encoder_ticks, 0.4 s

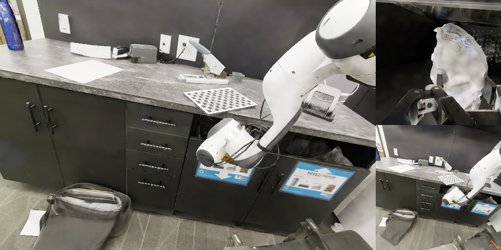R joints -12 60 21 -107 -139 95 148, 706 -83 -96, 73 -68 -11, 66 73 -15, 52. Camera 28 361 347, 81 -25 -53, -19 -97 17
1909,2729,2284,832,465,3124,3728,52

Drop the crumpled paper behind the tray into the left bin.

1914,2766,2271,892,429,3145,3712,13
